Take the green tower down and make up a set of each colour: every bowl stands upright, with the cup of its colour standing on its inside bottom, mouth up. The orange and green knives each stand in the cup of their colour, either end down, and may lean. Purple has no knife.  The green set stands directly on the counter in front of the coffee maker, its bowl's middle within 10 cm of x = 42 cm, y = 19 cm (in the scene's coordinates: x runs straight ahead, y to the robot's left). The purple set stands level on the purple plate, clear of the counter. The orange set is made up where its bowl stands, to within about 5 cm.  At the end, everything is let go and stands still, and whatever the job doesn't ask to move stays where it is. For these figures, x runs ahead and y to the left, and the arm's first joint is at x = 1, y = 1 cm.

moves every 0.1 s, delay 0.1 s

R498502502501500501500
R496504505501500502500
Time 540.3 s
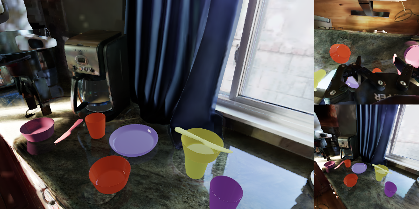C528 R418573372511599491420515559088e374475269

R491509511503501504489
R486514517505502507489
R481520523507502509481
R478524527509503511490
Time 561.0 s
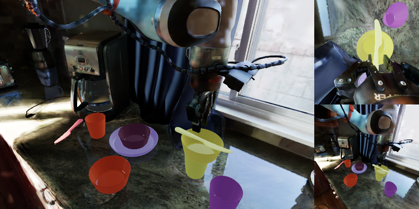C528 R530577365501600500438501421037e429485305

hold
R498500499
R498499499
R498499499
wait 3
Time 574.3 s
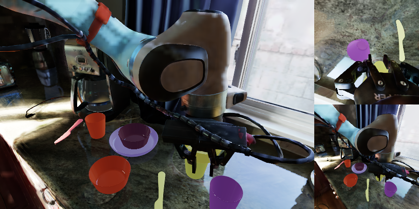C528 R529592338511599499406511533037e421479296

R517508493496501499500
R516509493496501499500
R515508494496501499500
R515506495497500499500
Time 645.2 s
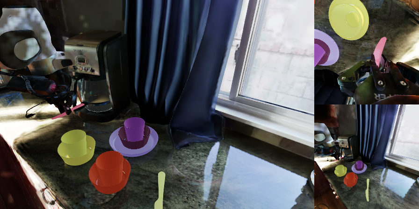C528 R418588405506598519403501524022e389472290

R513456467497498502490
R515464464493497503490
R518469464489497504490
R522476462485497506490
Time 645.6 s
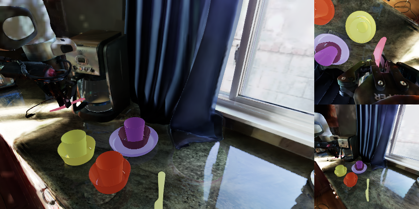C528 R424578396505599514403502524022e385472281

R526481461481496506490
R529484461479496506490
R530486463478495507490
R530488465478495507490
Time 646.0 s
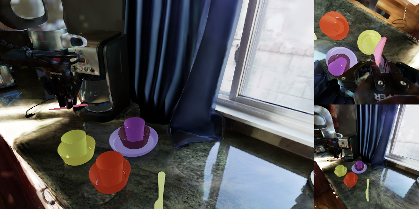C528 R431573383501600496403502524022e386472281

R530489466478496508490
R530490467477496508490
R530489467477496508490
R529488468477496509490
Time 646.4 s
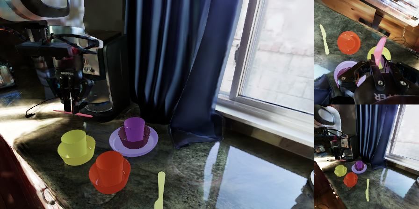C528 R441570371496596472403503523022e391472287

R529488468478496509490
R529487468478496509490
R529487468478496509490
R528487468478496510490
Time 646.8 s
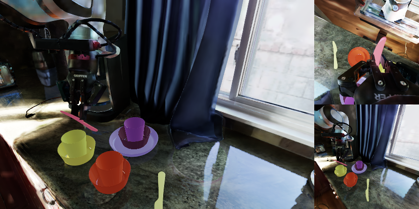C528 R450568359493586450403505522022e398473295

R527487470479497510490
R519489480485497509490
R516492484488497509490
R514494485490497508490
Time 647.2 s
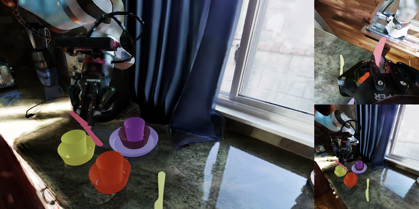C528 R459566349490573433402505521022e405476302

R513494484490497508490
R509495489494498507490
R507497492496498507490
R505499494497498507490
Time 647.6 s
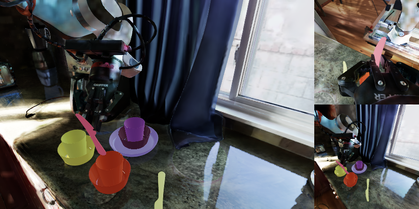C528 R463566344489566426402505520021e409478306

R504499494498498507490
R504499494498498506490
R503499495498498506490
R502500496499498506490
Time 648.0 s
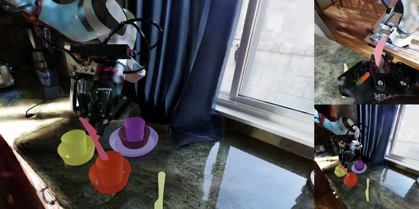C528 R465567342488563423402505520021e411478307

R501502496500498506490
R500502497501498506490
R499500498501498506490
R499499499502498506490
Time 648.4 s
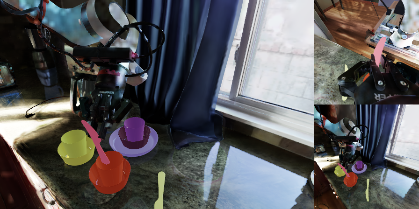C528 R466569341488561422402505520021e412479308

R498498500502498506490
R498498500502498506490
R498498500502498506490
R497498501502498505490
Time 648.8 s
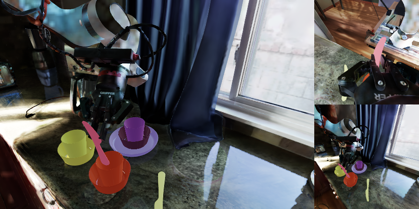C528 R467569340487561422402504519021e412479308

R497498501502499503490
R496498502
R496498502
R495498502
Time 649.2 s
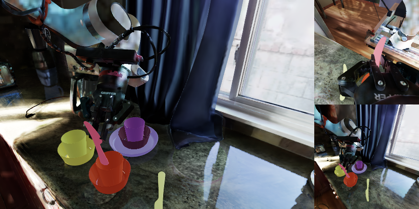C528 R467569340487561422401501517021e412479308

R496499501
R497499500
R498499499
R499499499
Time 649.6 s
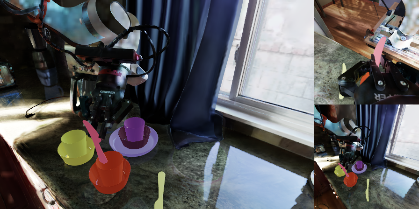C528 R466568341487562423401500517021e412479308

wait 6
R500501502
R501501505502500500490
R503506511504500499490
R506510516506500499490
R508522517506500498490
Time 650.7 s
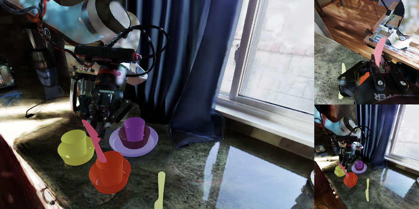C528 R466568341486563424402499518021e412479308

R508533517505500498490
R507542514503501499490
R505546510
R505540507
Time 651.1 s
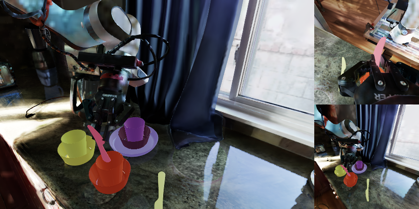C528 R467575345487567427401499517021e413480309

R504533506
R504527506
R504524506
R503523506
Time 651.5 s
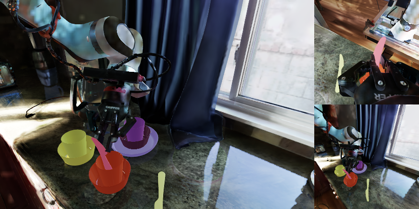C528 R467583346486566426402498517021e416482312

R503522505
R503520505
R503519504
R503518504
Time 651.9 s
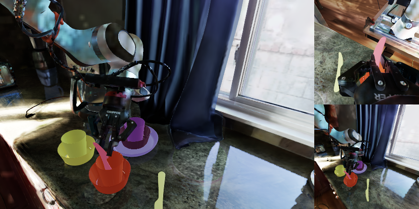C528 R467587346486566426402498517021e417483313

R503517504
R503516504
R503515504
R503513503
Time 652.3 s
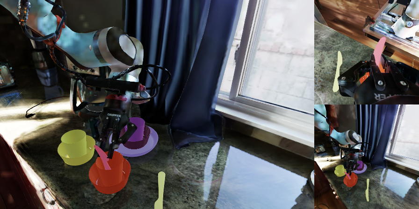C528 R467589347486566426402498517021e418484314

R503511503
R503510503
R503509503
R503509503501500497525
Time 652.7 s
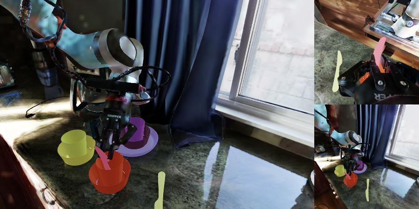C528 R467590347486566427402498518021e418484314

R502508502500500498525
R502506501500500499525
R502503500500500499516
R502500500500500499508
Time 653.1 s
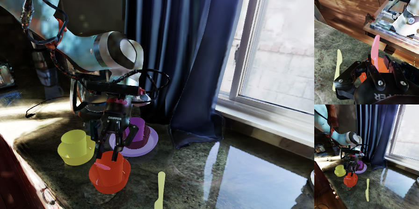C528 R468592348486567427402499518043e419484315

R501499500
R501498499
R501498499
R501498499
R501498499
R501498499
R501498499
R501498499
R501498499
R501498499
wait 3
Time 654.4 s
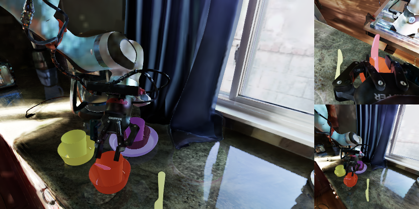C528 R468592348487567427402500518047e419484315

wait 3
R500497502
R500494504
R505490508501499500500
R509486511502498500500
R519487513506497500500
R526489514509496500500
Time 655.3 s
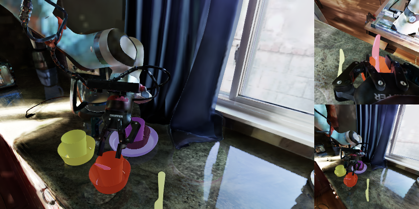C528 R469590349488569428402501518047e418484314

R536497511513495500500
R543503508517494500500
R547508505518493500500
R547510503519493500500
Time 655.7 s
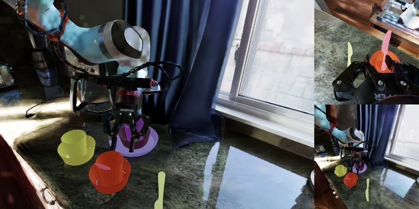C528 R480589353492578438401502515047e418483312

R543513501517493500500
R538516501516493500500
R531523502513494501500
R525529503510495502500
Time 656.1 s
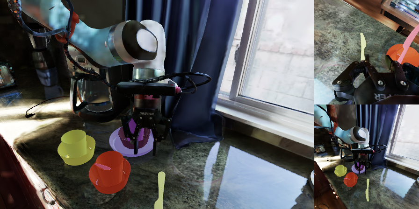C528 R494592353498587451400503509047e420482309

R518534504507497503500
R514536505504498503500
R512536506503498504500
R508528506502498503500
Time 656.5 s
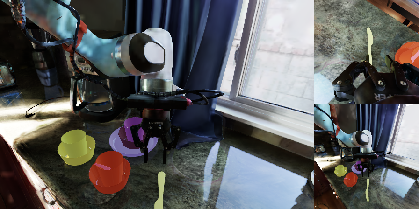C528 R500599352500590457400503507047e423483309

R508524505501499503500
R508520505501499503500
R509518505
R510517505
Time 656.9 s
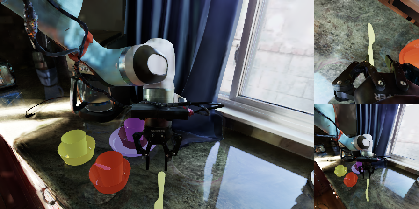C528 R501605352499590457400502507047e425485310

R511516505
R510514505
R510514506
R510514506
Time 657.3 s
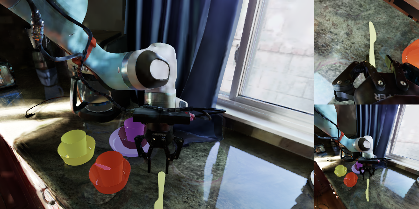C528 R502608352498590457400501507047e427486311

R510514506
R509512505
R509510505
R508508504
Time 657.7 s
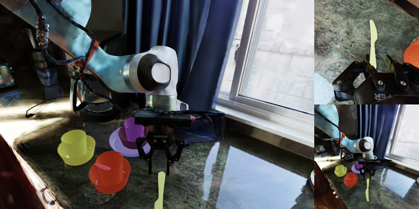C528 R503610353498591458400501507047e428487312

R508507504
R507507504
R507507504
R506506504
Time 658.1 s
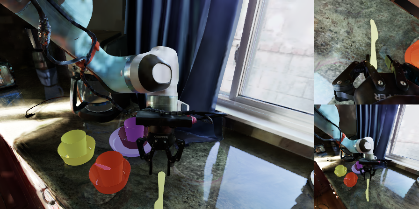C528 R503610353498591458400501507047e428488312

R504505503
R502503503
R500501502
R498499501
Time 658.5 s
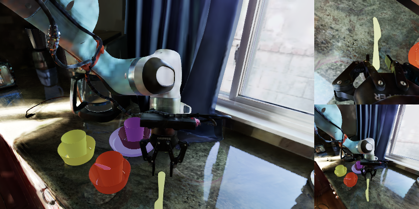C528 R505612354497591458400500506047e430489313

R497498501
R497498500
R497498500
R497498500
R497498500
R497498499
R497498499
R498498498
R498498498
R497507498
R497517499
R497522499
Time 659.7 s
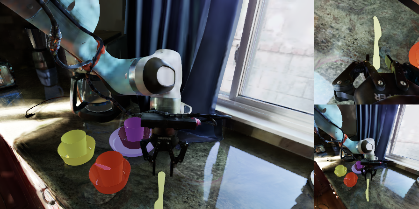C528 R505612354497591458400500506047e431490313

R498525500
R500523501
R502520502
R503515502
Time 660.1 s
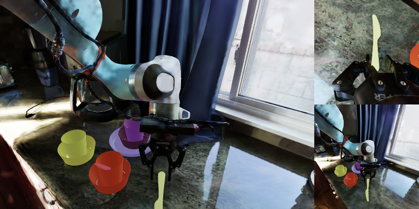C528 R504616353496590457400498505047e432491314

R503511502
R503509502
R503508502
R503508502
R503508502
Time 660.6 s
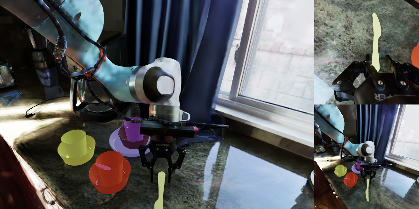C528 R504618353496590457400498505047e432491315

R502508502500501498460
R502506500500501498460
R501504500500500498460
R500502499499500499466
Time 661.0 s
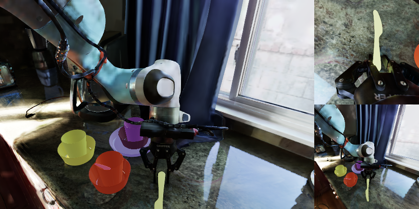C528 R505619354497591458400499506030e433492315

R498502498499500500475
R500500500500500500481
R500500500500500500481
R500500500500500500481
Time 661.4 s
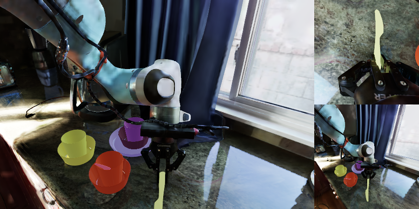C528 R505619354497591459400500506020e433491315

hold
R500497500
R500494500
R500485500501501500490
R500477500502502500490
R500464500505505500490
R499453500507507500490
R497444500509510500490
R494440498510512500490
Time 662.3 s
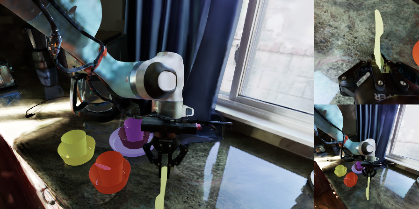C528 R507613355497593463401501511020e431489312

R491439498511512500490
R490441497512513499490
R488442496512513499490
R488444495512513499490
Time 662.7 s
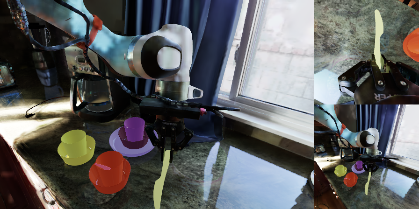C528 R508597356496597475403502524020e425483306

R487445496511513498490
R487446497511513498490
R484451504511513498490
R481457509512513497490
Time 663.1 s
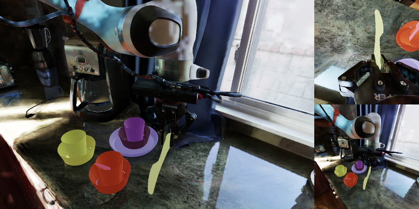C528 R508583357497599487407502536020e417478300

R477466518511513497490
R475474526512513496490
R473480535512513495490
R471484540512513494490
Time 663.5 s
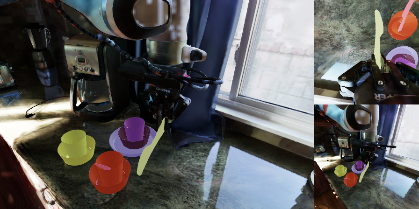C528 R504574362500600498413501549020e410475296

R470485541511513493490
R469485539511513493490
R466484534511513493490
R463483530511513493490
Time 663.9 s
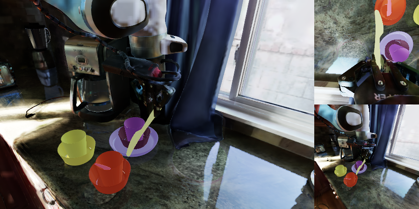C528 R498571375508599508420501560020e405474294

R459482524511513492490
R455481521510513492490
R452481517510513492490
R452481514509513491490
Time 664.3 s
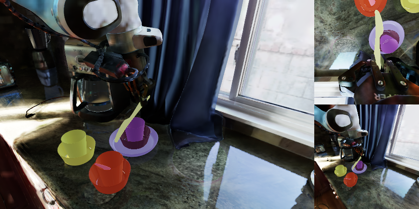C528 R487568385517597517429500571020e397473291

R453482508508513490490
R454482503507513489490
R454483497506513488490
R453483492506513488490
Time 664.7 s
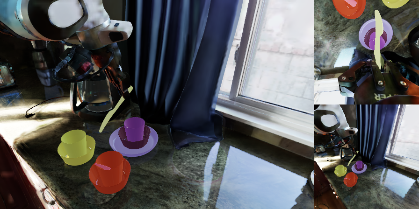C528 R474565391527593523440498580020e386472286

R453483487506513487490
R457484484505513487490
R470486483504510489490
R477488483503509489490
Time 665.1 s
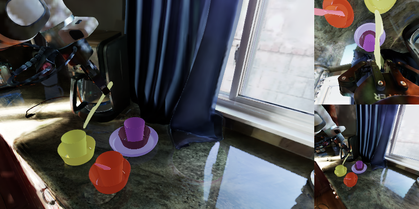C528 R459562391539589524450498587020e374474279

R483490484503509490490
R485492487502509490490
R488493489502507491490
R491494490501506492490
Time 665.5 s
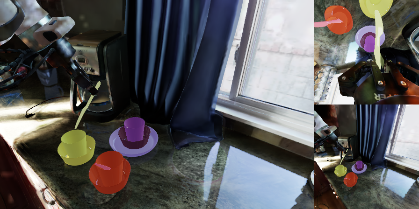C528 R452561389547585524457498590020e364477275

R495496491501505492490
R496497492501505492490
R497497493501505492490
R499498494501505493490
